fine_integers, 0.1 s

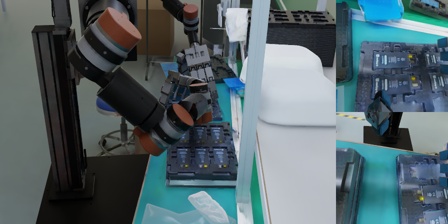R 283 -48 75, -34 -21 -92, -52 -77 37, 137, tips -101 -34 149, -160 -195 131, -132 -216 127, -102 -232 126. L 418 181 52, 23 22 -95, 50 -86 -8, 139, tips -104 38 147, -154 201 130, -125 218 128, -91 229 130. Base. Camera 135 -1597 872, 8 88 -47, 100 -9 0
28275,-4775,7485,26634,-8662,-3744,13664,-10089,-3443,14940,-15999,-19539,13057,-13225,-21552,12721,-10202,-23198,12605,41812,18087,5243,-28571,-7407,-4246,13927,-10424,3755,14667,-15421,20051,12965,-12481,21827,12827,-9125,22864,12983,0,0,0

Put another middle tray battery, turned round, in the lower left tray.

28161,-4806,8301,26632,-8653,-3755,13911,-10171,-3496,14926,-15974,-19506,13079,-13206,-21526,12738,-10197,-23192,12610,41679,18140,6069,-28579,-7383,-4197,14194,-10430,3767,14664,-15394,20010,12990,-12454,21783,12855,-9101,22821,13004,0,0,-4
